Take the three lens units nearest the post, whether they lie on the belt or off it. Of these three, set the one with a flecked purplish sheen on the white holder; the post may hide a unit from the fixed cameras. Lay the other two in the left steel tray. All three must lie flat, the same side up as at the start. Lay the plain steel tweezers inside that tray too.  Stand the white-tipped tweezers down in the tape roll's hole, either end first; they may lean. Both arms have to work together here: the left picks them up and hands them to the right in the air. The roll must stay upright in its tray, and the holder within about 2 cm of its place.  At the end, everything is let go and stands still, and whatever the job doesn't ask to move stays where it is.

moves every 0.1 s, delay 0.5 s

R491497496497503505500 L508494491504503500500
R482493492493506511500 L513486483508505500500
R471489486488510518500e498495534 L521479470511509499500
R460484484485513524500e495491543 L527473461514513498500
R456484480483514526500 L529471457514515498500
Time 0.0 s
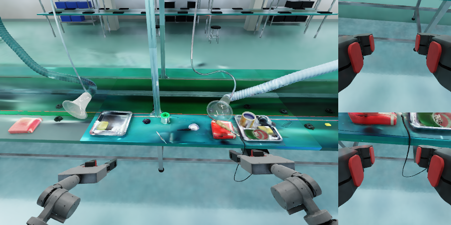C539 R605689394502567574600496500106e613633247 L402711393501568573600499499106e393634241 E500539

R453482480483515527500 L528469456514515497500
R452481480482515527500 L527468455512515496500
R452480480481515527500 L527468454511516496500
R452481479481514528500 L525468455510517496500
R451481479482513528500e497488523 L524467455509517496500
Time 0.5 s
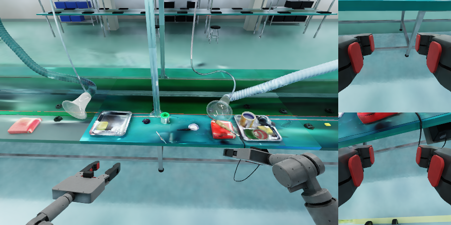C539 R592685387492580560595523481106e610630261 L413700379516553583598499482106e387631220 E500539

R451481479481513528500e502491516 L521471459508515496500
R452481479481512528500 L519473464507514496500
R452481480480511528500 L513479474505511497500
R451481479480510529500 L508484482503508497500
R451480479480509529500 L502492492501503498500
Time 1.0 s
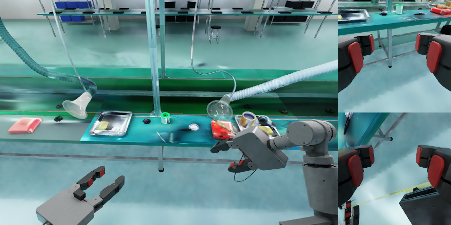C539 R568675376463585537563552443106e599623280 L430682354546532583588500452106e367617202 E500539

R452480479480508529500e500508491 L499498500e504501497
R452481478480506530500e502510486 L498499503
R452480478480505531500 L497499503
R454481479481504529500 L497499503
R455482480483503528500 L497499503
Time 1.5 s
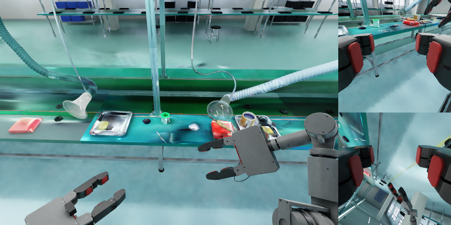C539 R543667364428567520519546414106e598621284 L439672338564521574575500434106e354608202 E500539

R465485485487502522500 L498499502
R475488490491501516500
R486493495496500508500e504502498
R496496500e505501499
R499497501
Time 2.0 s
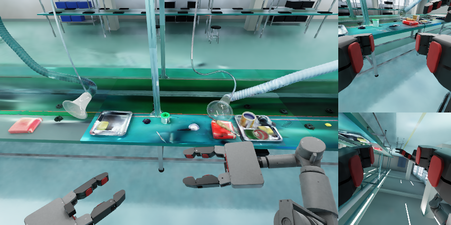C539 R518658352404525510493513401106e596625278 L439672338564521574575500434106e354608201 E500539

R499497501
R499498500
R499498500
hold
B505499496
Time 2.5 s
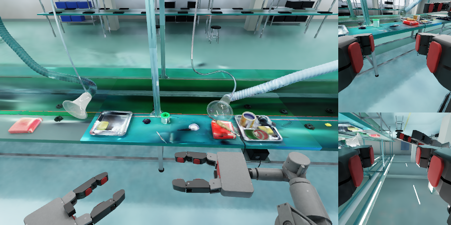C539 R509655347401508509491499400106e596626275 L438672338564521574575500434106e354608201 E500539

B510498492
B514497490
B518496488
B519495487
B519494487
B519494487
B519494487
B519494487
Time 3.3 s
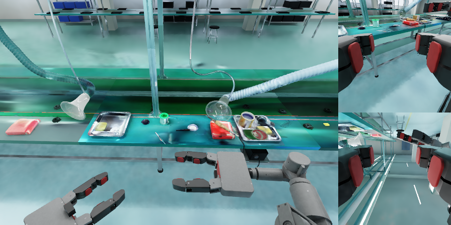C540 R508658346401508512488499401106e593630272 L437675338566521572574500433106e351611202 E500539

B519494487
B519494487
B519495486
B519495486
B519495486
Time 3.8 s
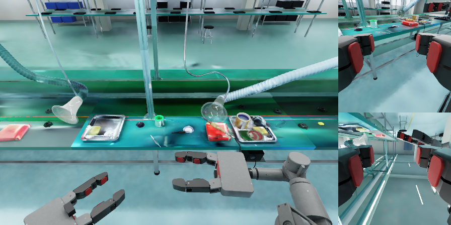C539 R508655344401508510489499401106e594627271 L437672335565521573575500434106e352609199 E500539

B519494487
B519494487
B519494487
B519494487
B519494486
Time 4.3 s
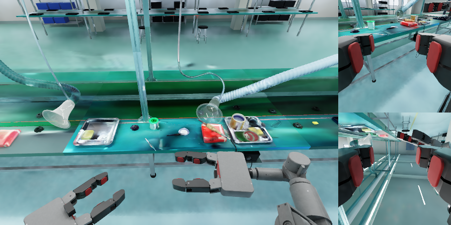C539 R507658346401508510490499401106e593630273 L436675337565521573575500434106e351611201 E500539

B519494486
B519495486
B520495487
B520495487
B520494487
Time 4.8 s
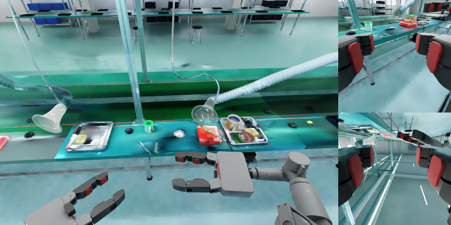C539 R508656344401508510490499401106e594628271 L437673336565521573575500434106e352609199 E500539

B519494487
B519494486
B519494486
B519494486
B519494486
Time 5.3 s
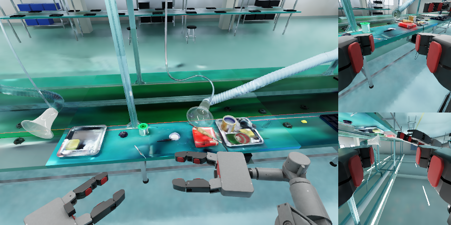C539 R508655347401508511489499401106e594627274 L437672339565521573575500434106e351609202 E500539

B519495487
B519495487
B519495487
B519495487
B519494486
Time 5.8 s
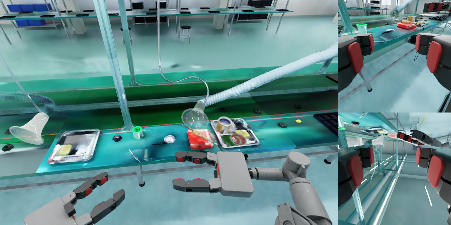C540 R508657343401508511489499401106e593629270 L437674335565521573575500434106e351611198 E500539

B520494486
B520494486
B520494487
B519495487
B519495487
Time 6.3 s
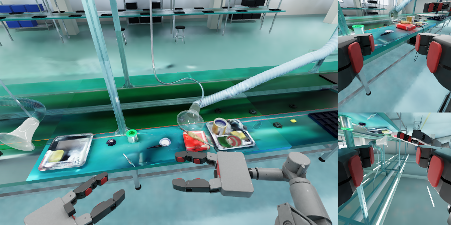C540 R509657346401508510490499401106e595629274 L438674338565521573575500434106e353610201 E500539

B519495486
B519494486
B519494486
B519494487
B520494487
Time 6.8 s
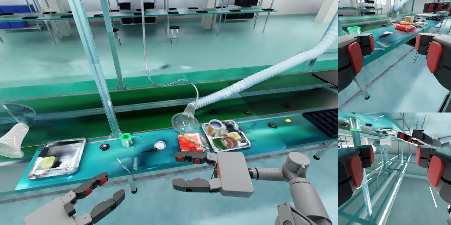C539 R504661348401508511489499401106e589633274 L433678340566521573574500433106e346615204 E500539

B520495487
B520495486
B519495486
B519495486
B519494486
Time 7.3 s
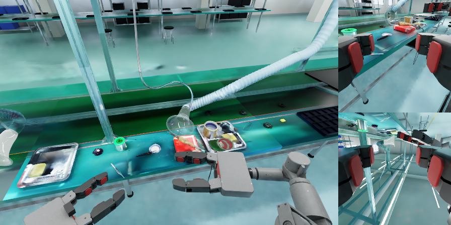C540 R506657341401508510490499401106e592629268 L435674333565521573575500434106e350610196 E500539

B519494487
B520494487
B520494487
B520495487
B519495486
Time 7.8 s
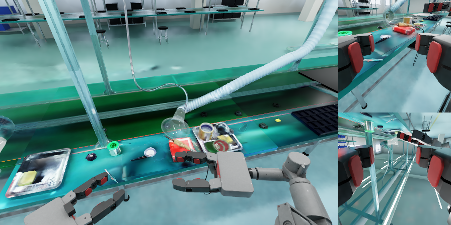C540 R506659344401508511489499401106e592631270 L435677335565521573575500434106e350613199 E500539

B519495486
B519495486
B519495486
B520494487
B520494487
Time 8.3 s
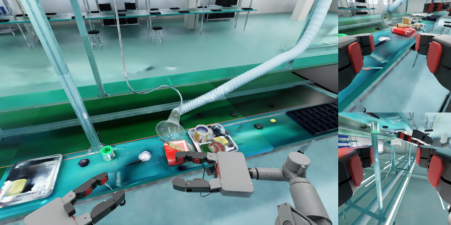C540 R508657344401508511489499401106e594629270 L437674336565521573575500433106e351611200 E500539

B520494487
B520495487
B519495486
B519495486
B519495486
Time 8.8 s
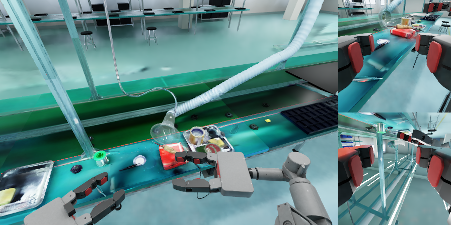C540 R510657346401508511489499401106e596629272 L439674337565521573575500434106e354611201 E500539

B519495487
B515496490
B510497493
B506498496
hold
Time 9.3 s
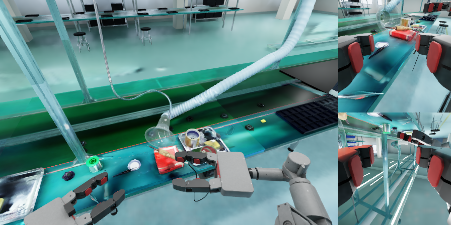C539 R510660344401508510490499401106e596632271 L439677335565521573575500434106e355614198 E500539

hold
hold
hold
hold
L500505513499501502500
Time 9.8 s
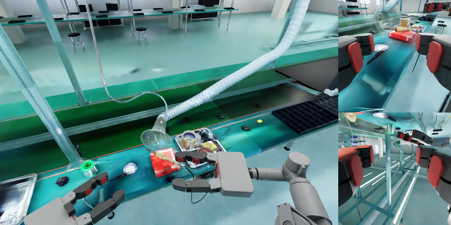C539 R509656347401508510490499401106e595628274 L438673338564521574575500434106e354610201 E500539

L500510525497501504500
L498511536495500505500
L497513542493500506500
L497511533495500505500
L498510521498500503500
L500506510
L500501504
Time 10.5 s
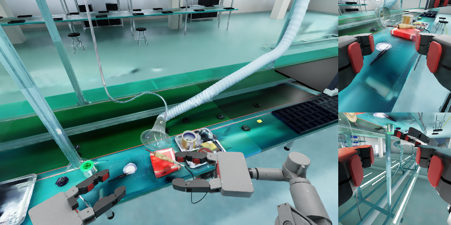C539 R509656347401508510490499400106e595628274 L438676345564526572575500434106e351611207 E500539

hold
hold
hold
L499501500500498501500
L497503500500496501500
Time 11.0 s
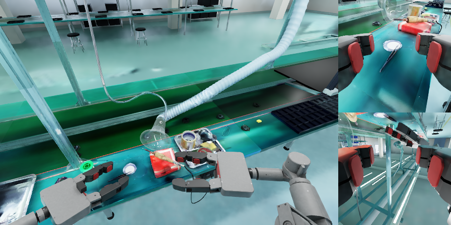C539 R509656347401508510490499400106e595628274 L437681357562534571575501434106e346612220 E500539

L497503500500496501500
L497503501500496501500
L497503501500496501500
L497503501500496501500
L497503501501496501500
L497502501501496501500
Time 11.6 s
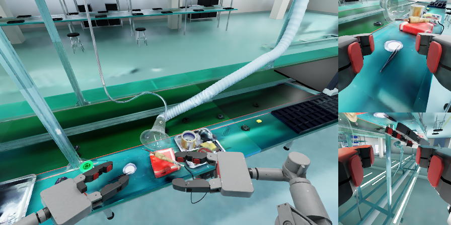C539 R509656347401508510490499400106e595628274 L437681357560534573577501436106e349614218 E500539

L497503500500496501500
L497503501500496501500
L497503501500496501500
L497503501500496501500
L498503500
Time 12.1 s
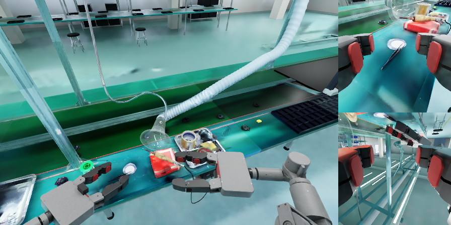C539 R509656347401508510490499400106e595628274 L436682358554534577581502442106e355617212 E500539

L498503500
L498504500
L499504500
L499502500
L499502500
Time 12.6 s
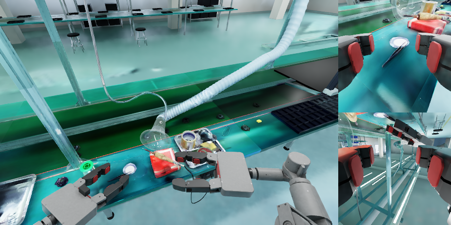C539 R509656347401508510490499400106e595628274 L435684358549535580585503447106e362620208 E500539

L499502500
L499503500
L499502500
L499502500
L499502501
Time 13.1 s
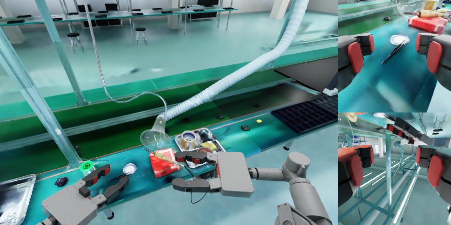C539 R509656347401508510490499400106e595628274 L434686358548536580585503447106e363620207 E500539

L499502500
L499502500
L499502500
L499502500
L499502501
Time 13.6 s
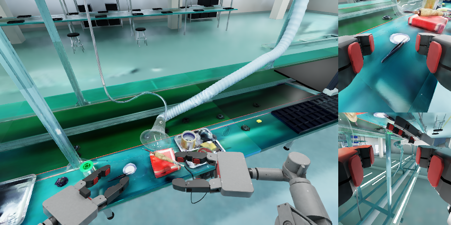C539 R509656347401508510490499400106e595628274 L434687358548536580585504447106e363620207 E500539

L499502501
L499502500
L499502500
hold
L499501500
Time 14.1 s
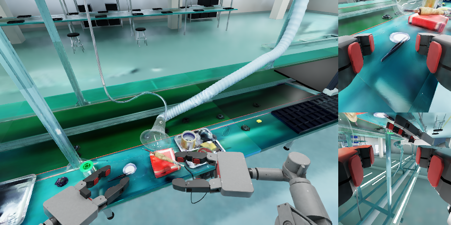C539 R509656347401508510490499400106e595628274 L434688358548536580585504447106e364621208 E500539

L499502500e507502498
L499503500e507503498
L500503500
L499502500
L500500500
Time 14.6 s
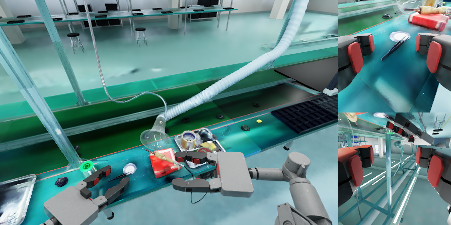C539 R509656347401508510490499400106e595628274 L434689358549535580585504447106e364621208 E500539

hold
hold
hold
L499501500500500500493
L499500500500500500493
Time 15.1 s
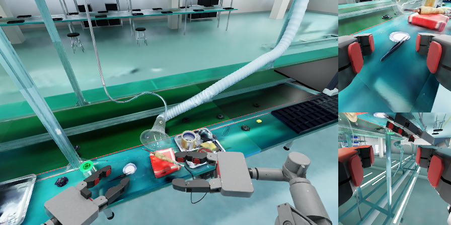C539 R509656347401508510490499400106e595628274 L435689358549535580585504447106e366622208 E500539

L500500500500500500487
L500501500500500500493
L500500500500500500487
L499501500500500500487
L500501500500500500487
L500501500500500500487
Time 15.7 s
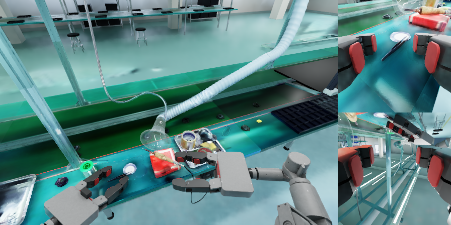C539 R509656347401508510490499400106e595628274 L434689358548535580585504447088e366622208 E500539

L500502500500500500487
L500501500500500500487
L500500500500500500495
L500500500500500500487
L500497500500500500496
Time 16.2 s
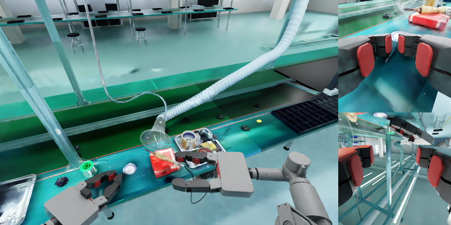C539 R509656347401508510490499400106e595628274 L434689358549535580585504447041e366622208 E500539

L500493500
L500486500
L500479500
L500487500
L500498499
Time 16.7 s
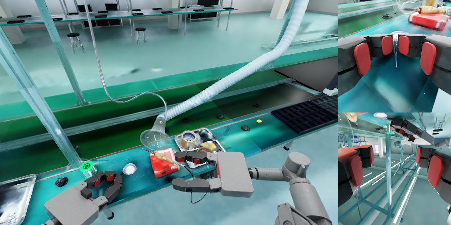C539 R509656347401508510490499400106e595628274 L434690358548535580585504447003e366622208 E500539

hold
hold
hold
hold
L507492500501504499499
